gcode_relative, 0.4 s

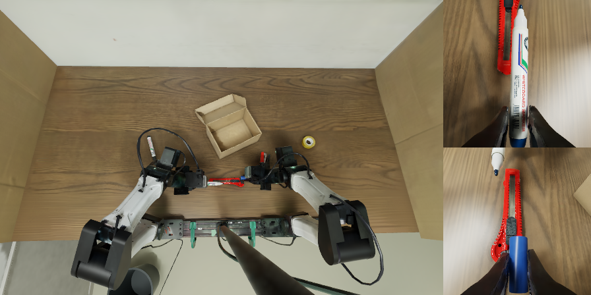R 192 -100 54, 5 75 -66, 100 -1 6, 15. L 171 102 57, 0 -58 -82, -100 2 -1, 15. Camera 38 33 903, 32 -4 -95, -1 -100 3

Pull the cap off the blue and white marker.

T1 G91 G1 X-24.9 Y-6.5 Z-6.4 A0.7 B-11.7 C-0.4 S0.0
T2 G91 G1 X-37.4 Y1.1 Z-20.5 A-0.8 B-4.9 C-9.6 S0.3
